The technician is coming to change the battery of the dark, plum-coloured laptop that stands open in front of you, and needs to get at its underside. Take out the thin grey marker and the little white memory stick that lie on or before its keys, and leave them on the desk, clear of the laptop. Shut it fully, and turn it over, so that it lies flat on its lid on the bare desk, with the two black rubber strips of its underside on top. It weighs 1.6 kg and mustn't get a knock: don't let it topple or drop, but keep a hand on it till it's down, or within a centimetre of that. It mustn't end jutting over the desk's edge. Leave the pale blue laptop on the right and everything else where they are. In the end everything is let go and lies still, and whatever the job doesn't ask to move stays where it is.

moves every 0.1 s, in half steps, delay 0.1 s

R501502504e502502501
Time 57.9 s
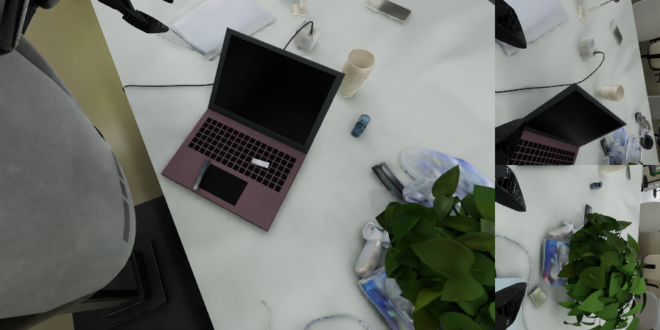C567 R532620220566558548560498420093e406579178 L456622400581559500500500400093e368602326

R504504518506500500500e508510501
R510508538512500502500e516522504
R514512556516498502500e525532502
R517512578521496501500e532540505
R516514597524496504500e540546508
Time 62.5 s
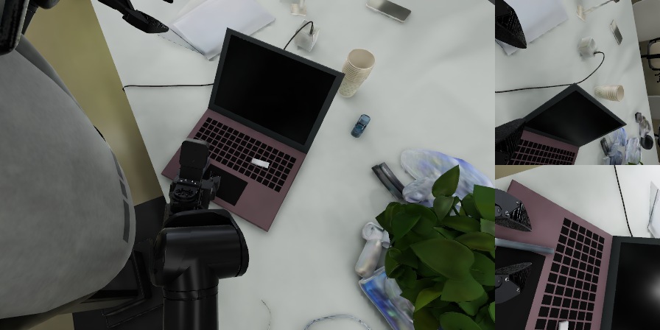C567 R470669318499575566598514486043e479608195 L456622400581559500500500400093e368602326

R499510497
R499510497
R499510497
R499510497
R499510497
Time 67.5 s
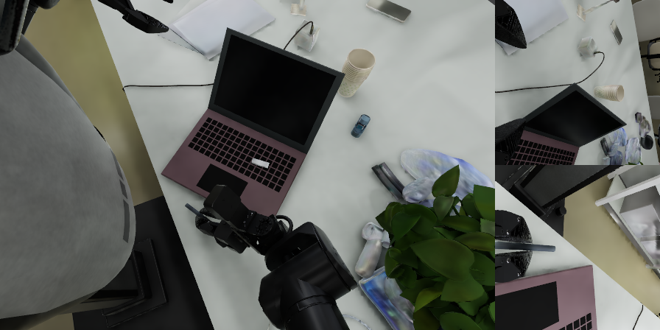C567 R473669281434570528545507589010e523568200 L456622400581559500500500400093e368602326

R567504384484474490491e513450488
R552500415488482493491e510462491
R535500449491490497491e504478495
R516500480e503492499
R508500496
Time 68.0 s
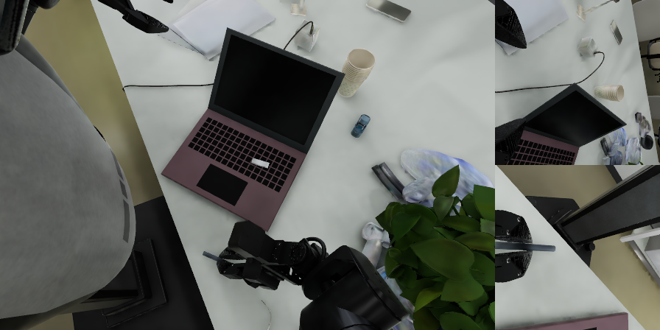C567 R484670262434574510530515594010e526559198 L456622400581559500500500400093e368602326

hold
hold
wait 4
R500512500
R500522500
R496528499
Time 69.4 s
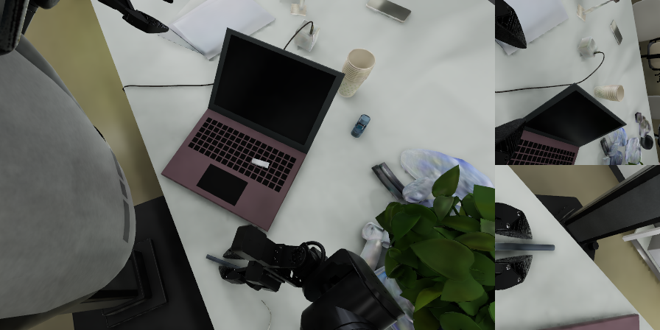C567 R484675262434575511531514594027e525562200 L456622400581559500500500400093e368602326

hold
hold
hold
hold
R498482499500498500513
R500464500500498500513
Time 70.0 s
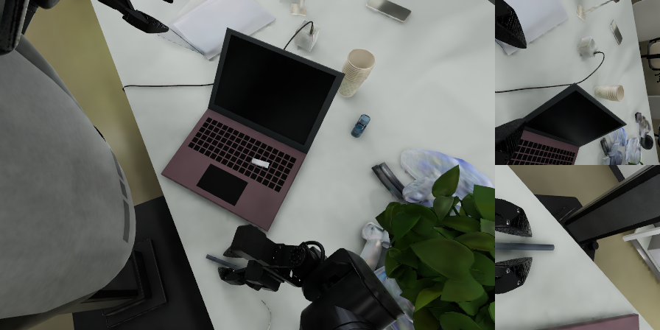C567 R483674262434574510531515594031e526560199 L456622400581559500500500400093e368602326

R504446501503500499510
R504438499
R503444499
R504452501
R503474499
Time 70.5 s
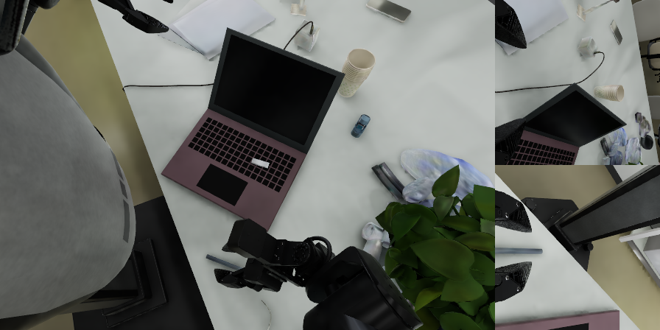C567 R484661262434575511531513594041e526554194 L456622400581559500500500400093e368602326

R503492499
hold
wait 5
R517508523499502496500e507504517
R558526587504506482500e516514557
R596536671511512470500e522526604
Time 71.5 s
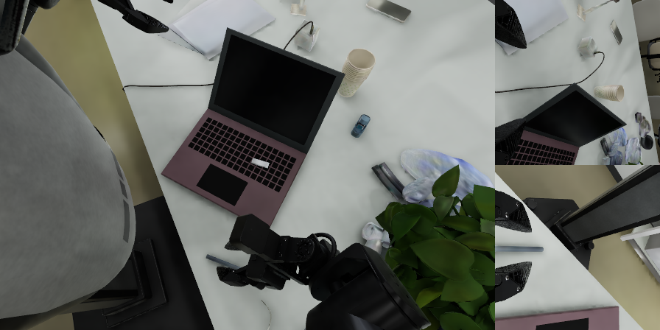C567 R490662269439578513534511593041e526554200 L456622400581559500500500400093e368602326

R603524733518518466500e518536634
R584500758523520470500e505540640
R551482731525520479500e493536621
R521480654519514490500e489524579
R506492561507506498500e494512534
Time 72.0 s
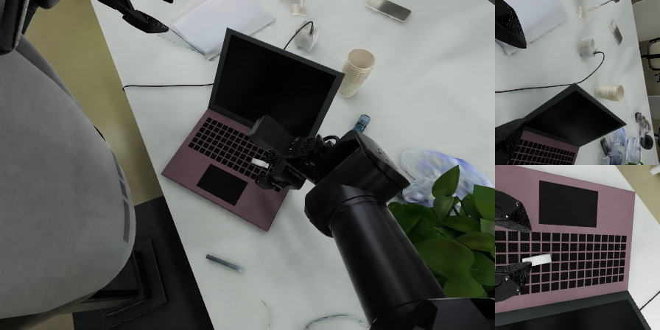C567 R508663323462586535548486586041e529560225 L456622400581559500500500400093e368602326

R502502513
hold
R495500502
R495500502
R497500503
hold
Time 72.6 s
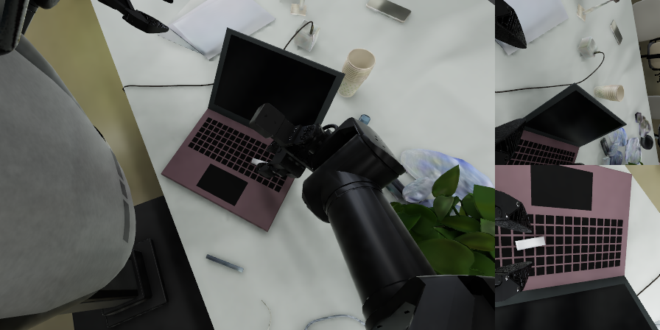C567 R509663325463586536550486586041e528562228 L456622400581559500500500400093e368602326

hold
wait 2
R498512499
R498522499
R497526497
R499522496
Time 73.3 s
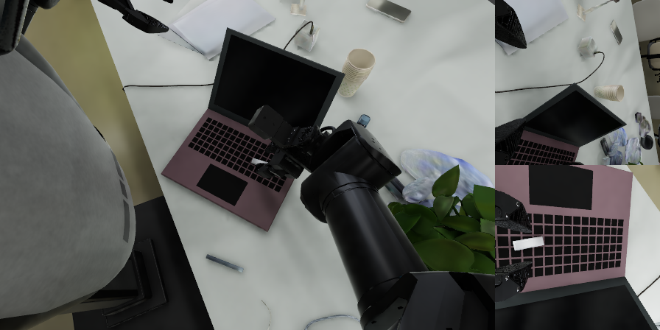C567 R508666325462585536550486586041e527563229 L456622400581559500500500400093e368602326

R499516497498500499488
R501514498498500499489
R501514498501500498491
R501514496
R499514497
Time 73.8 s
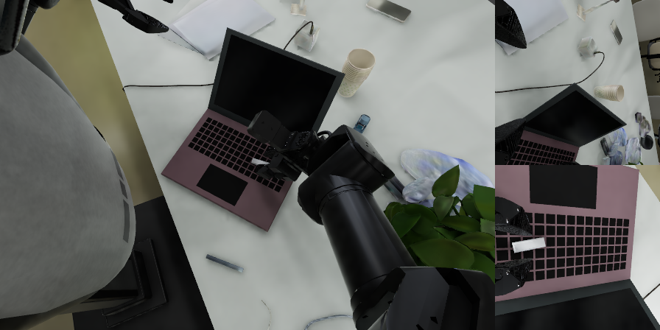C567 R508669325463586536550486586031e526565230 L456622400581559500500500400093e368602326

R503512499
R501506498
hold
hold
hold
R501502498500500500470
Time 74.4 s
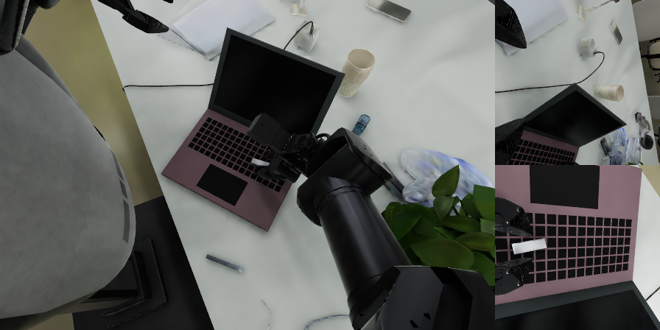C567 R508671325463586536550486586030e526566230 L456622400581559500500500400093e368602326

R501500498500500500470
R500500500500500500480
R503500499500500500485
R503500499500500500485
R500500500500500500485
R502476501
R500450500
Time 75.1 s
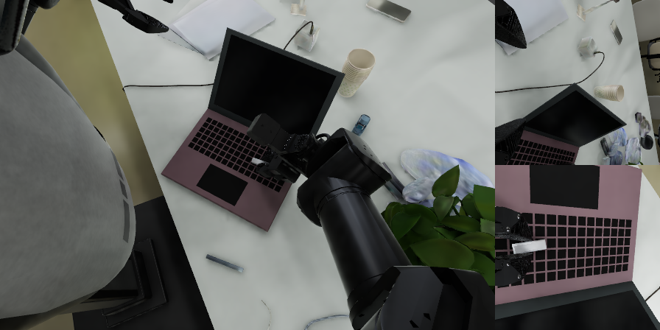C567 R508670324463586535550486586016e527565229 L456622400581559500500500400093e368602326

R503434503
R502434505
R501460503
R501484503
hold
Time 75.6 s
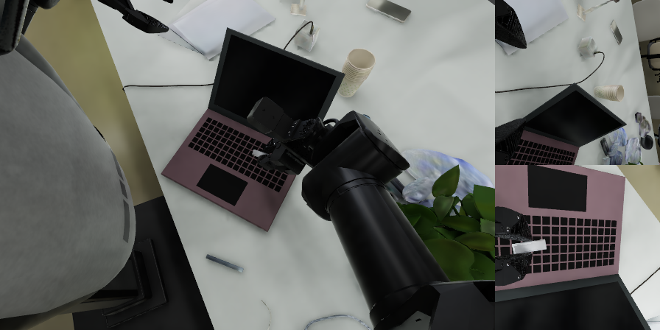C567 R508658325463586536549485586016e529559225 L456622400581559500500500400093e368602326

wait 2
R507502486e501498492
R529514449499496496490e503496461
R551528395500492494490e504494423
R555538346500492494490e499490391
R544542307498490495490e487486370
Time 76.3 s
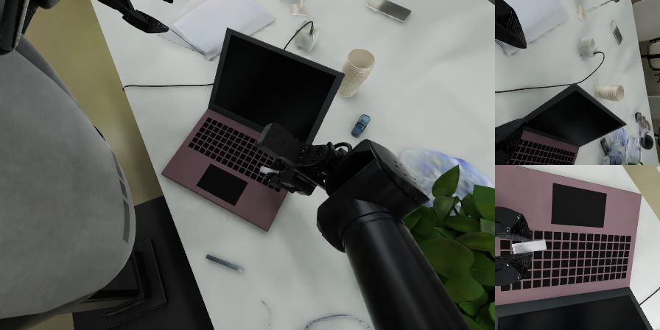C567 R516663305464587535544483588015e528557212 L456622400581559500500500400093e368602326

R514536290496488499490e474484365
R485528293497488503490e463482372
R464518317497488508490e457484389
R458510357497492508490e460488416
R469504415498496506490e473492450
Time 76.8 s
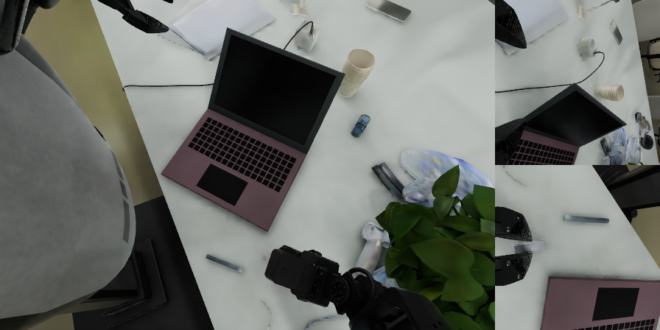C567 R513670257458586529534486593015e522554185 L456622400581559500500500400093e368602326

R486500469e490496481
hold
hold
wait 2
R499510502
R500522500
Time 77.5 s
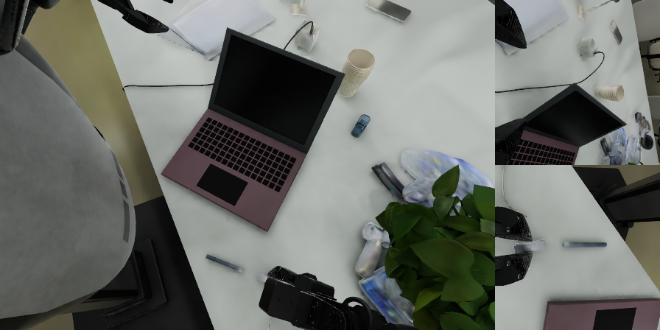C567 R511670253457586528534486593015e519554180 L456622400581559500500500400093e368602326

R499528497
R497530497
R496518499500500500515
R496508499500500500515
R498502499500500500513
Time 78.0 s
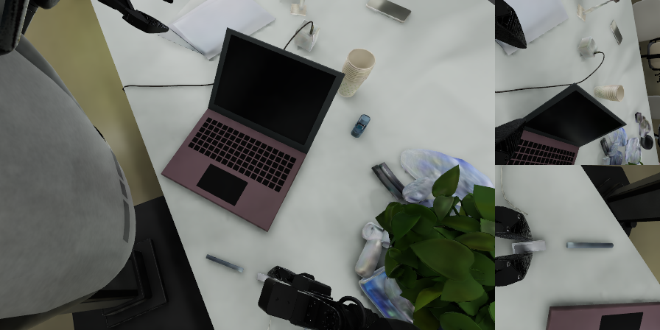C567 R511675253457586529534486593024e520556182 L456622400581559500500500400093e368602326

R499502497500500500506
hold
hold
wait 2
R500482500
R500464500
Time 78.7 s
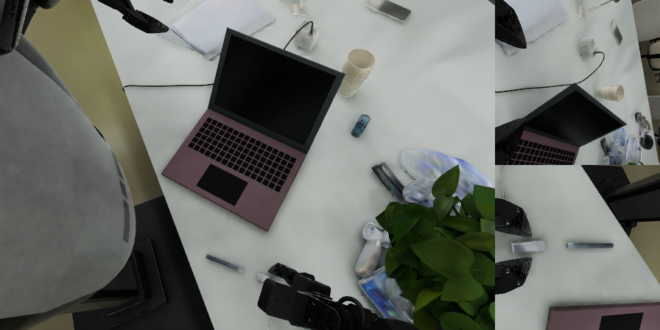C567 R510674253457586528534486593029e519555181 L456622400581559500500500400093e368602326

R504446501500500500471
R505436504500500500471
R506442506503502499480
R506450506
R504472501
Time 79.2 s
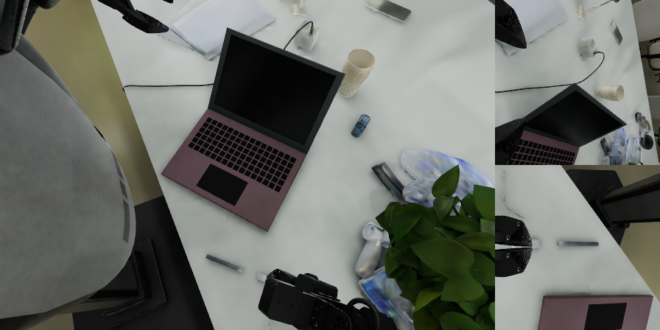C567 R510661252457585528534486593000e517550176 L456622400581559500500500400093e368602326

R505490504
hold
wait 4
L511502498498502499500e504504506
L546506491497508497500e519512519
L590508479494516492500e539524539
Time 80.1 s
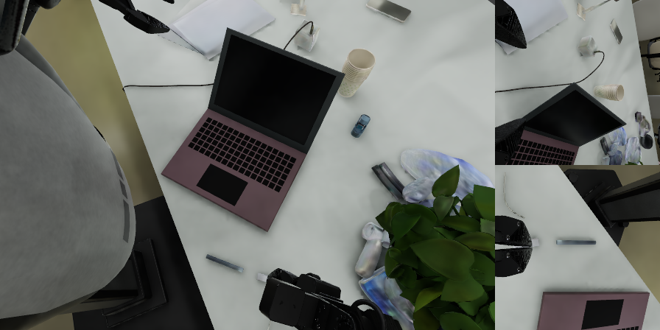C567 R511660253457586529534486593000e516549175 L460623399581558498498499400093e371603329

L630508464491522490500e558530557
L654506449490528492500e574530573
L665500436494534494500e584526581
L661500430498536499500e591516584
L647500427505534504500e591506584
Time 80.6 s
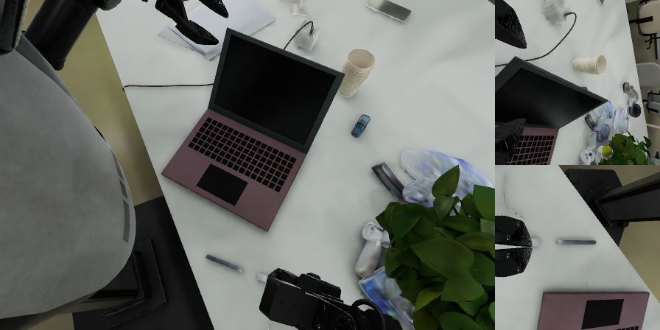C567 R511660253457586529534486593000e516549175 L496625387580554475474494404093e387608345

L627500431508532507500e585494577
L599506442511528510500e577488570
L576508459513522511500e564484559
L553508472511516510500e548484545
L529506485508510507500e528488527
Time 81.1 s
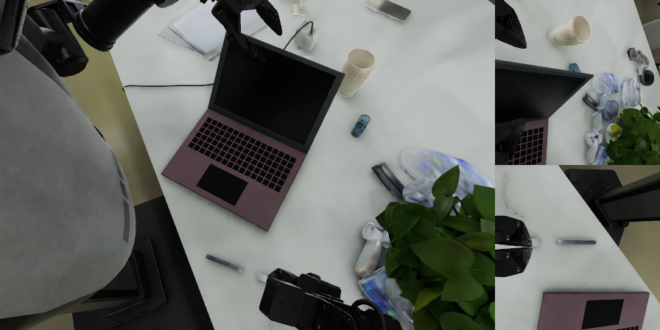C567 R511660253457586529534486593000e516549175 L520626374569563464454499411093e404607361

L511502493e511496510
hold
hold
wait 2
L500512500
L500524500
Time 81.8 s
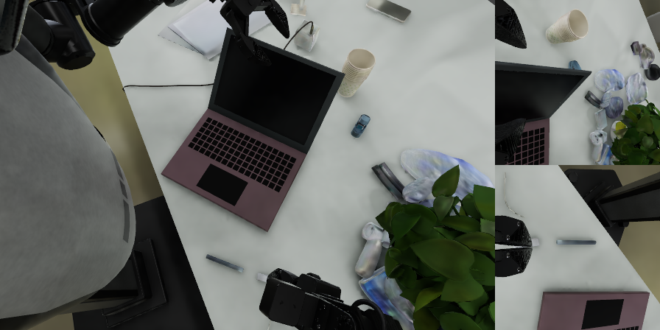C567 R511660253457586529534486593000e516549175 L521627374567564464452500412093e407606363

L498532499
L499534497
L499532497
L499522497
L496522494
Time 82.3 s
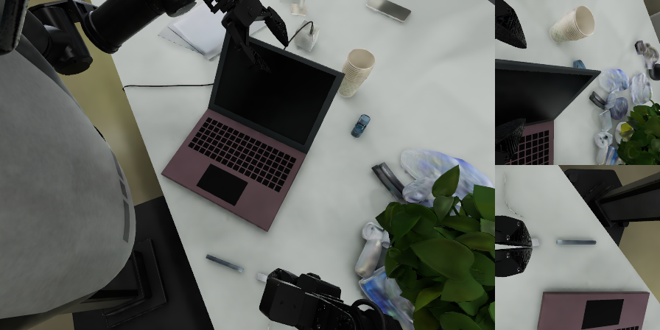C567 R511660253457586529534486593000e516549175 L521634373567564464452500412093e405607360

L495524490
L491530488
L490520481
L487514476497500501500
L492504482
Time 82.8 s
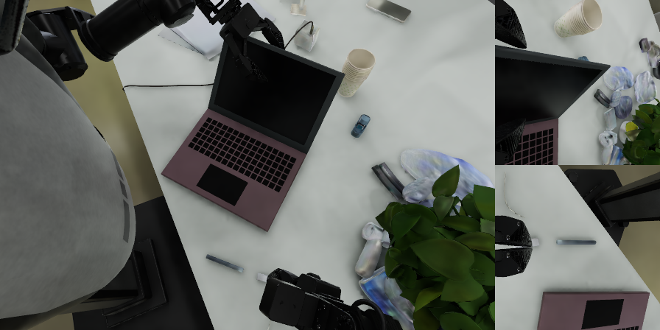C567 R511660253457586529534486593000e516549175 L519639370567564463452500412093e403608358

L492498482497502501500
L491490478
L492490476
L483478460
L473466444
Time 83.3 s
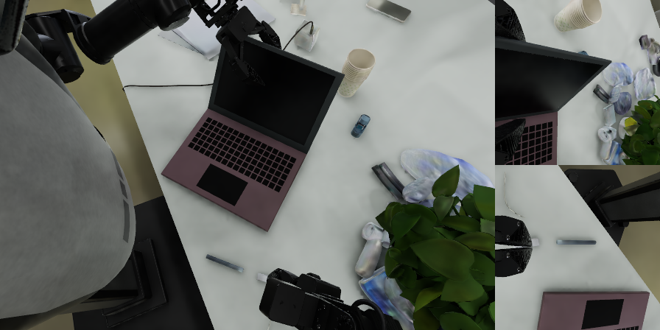C567 R511660253457586529534486593000e516549175 L517636366567565464453499412093e400609356

L477472447
L483484460
L485488465
L485490465
L487490466
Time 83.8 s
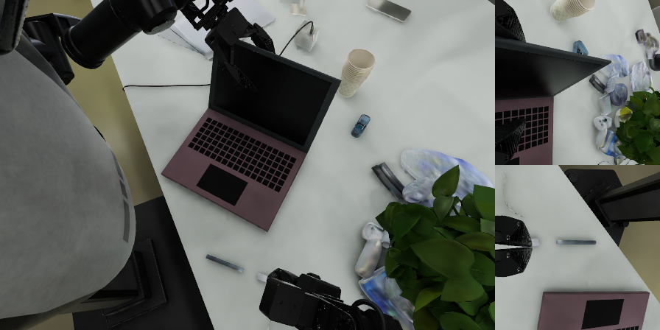C567 R511660253457586529534486593000e516549175 L513631357567565463453499412093e397609353

L485490465
L487492470
L487492470
L486492467
L484492467
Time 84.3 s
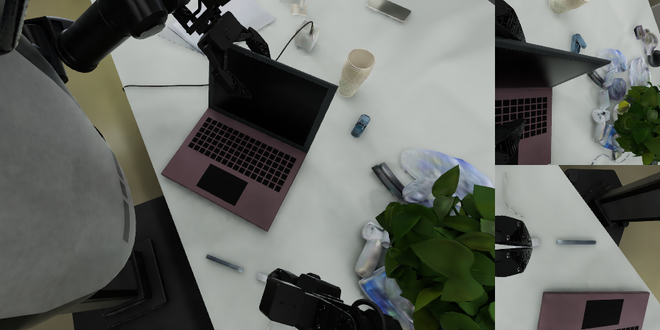C567 R511660253457586529534486593000e516549175 L509629351567565463453499412093e394609351

L486492467
L486492467
L484490467
L487492470
L489494473
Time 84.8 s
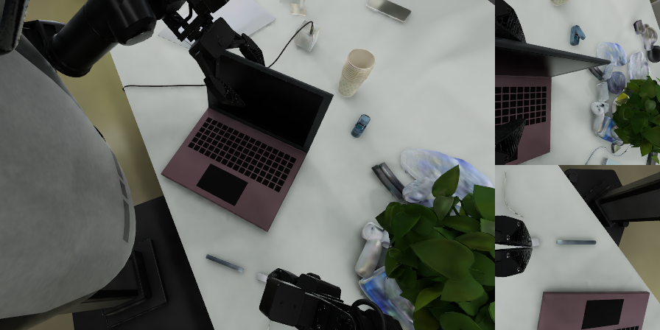C567 R511660253457586529534486593000e516549175 L506628345566565463452498412093e391609349

L487496470
L484496467
L485496465
L484498467
L484498467
